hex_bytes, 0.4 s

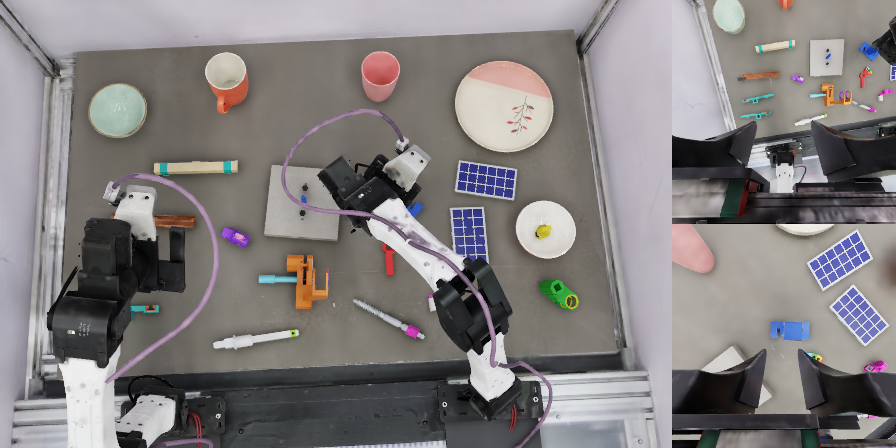R 99 1347 421, 44 72 53, 74 3 -67, 48. L -291 1092 239, 7 78 63, 99 -1 -10, 86. Camera 1441, 0 97 26, 100 0 0

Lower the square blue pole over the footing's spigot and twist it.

8068088047F9806808713800800800800800800000
